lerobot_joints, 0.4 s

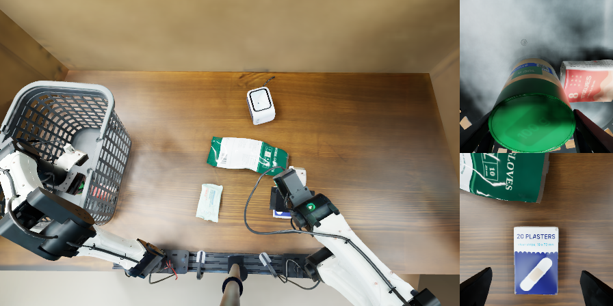R joints 31 65 39 -48 11 32, 206 -165 94, 34 -2 -94, -5 -100 0, 89. L joints 51 111 89 -70 0 69, 227 530 106, -1 -2 -100, -33 -94 2, 67. Camera 55 7 898, 35 2 -94, 3 -100 -1
{"right_j1.pos": 30.6, "right_j2.pos": 64.7, "right_j3.pos": 38.7, "right_j4.pos": -47.8, "right_j5.pos": 10.8, "right_j6.pos": 32.0, "right_grip.pos": 87, "left_j1.pos": 50.8, "left_j2.pos": 110.9, "left_j3.pos": 88.9, "left_j4.pos": -69.7, "left_j5.pos": -0.4, "left_j6.pos": 68.8, "left_grip.pos": 66}

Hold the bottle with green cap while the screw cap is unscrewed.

{"right_j1.pos": 30.6, "right_j2.pos": 64.7, "right_j3.pos": 38.7, "right_j4.pos": -47.8, "right_j5.pos": 10.8, "right_j6.pos": 32.0, "right_grip.pos": 88, "left_j1.pos": 50.6, "left_j2.pos": 111.1, "left_j3.pos": 91.6, "left_j4.pos": -72.4, "left_j5.pos": -0.8, "left_j6.pos": 68.7, "left_grip.pos": 26}
